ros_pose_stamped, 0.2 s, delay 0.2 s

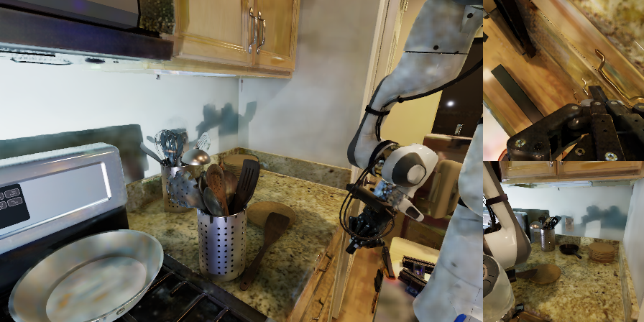R 230 -105 -14, 31 37 -87, 79 -62 2, 0. Camera 120 567 452, 59 -74 -31, -78 -63 2
pose: {position: {x: 0.2299, y: -0.1047, z: -0.0142}, orientation: {x: -0.870, y: -0.426, z: -0.230, w: 0.099}}
gripper: {position: 0.0000}

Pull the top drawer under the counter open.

pose: {position: {x: 0.2319, y: -0.1084, z: -0.0499}, orientation: {x: -0.928, y: -0.254, z: -0.262, w: 0.075}}
gripper: {position: 0.0003}
